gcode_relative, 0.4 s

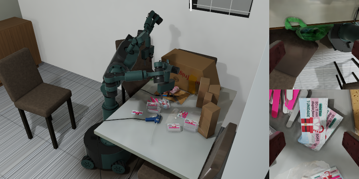R 545 -31 89, -1 1 -100, 72 69 1, 64. L 349 308 219, 2 -2 -100, -45 -89 1, 78. Base. Head -8 63. Camera 578 -1673 1271, -14 81 -56, 98 18 0

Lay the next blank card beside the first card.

T1 G91 G1 X1.4 Y2.1 Z-34.0 A0.0 B0.2 C-0.1 S65.3
T2 G91 G1 X0.0 Y0.0 Z0.0 A0.0 B0.0 C0.0 S78.0
